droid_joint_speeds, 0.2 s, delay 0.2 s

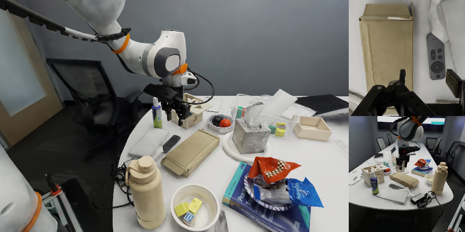R joints 9 8 1 -129 -1 137 6, 526 96 185, -1 0 -100, -8 100 0, 60. Camera 113 -340 587, 58 62 -53, 72 -70 -3

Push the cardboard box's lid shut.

done
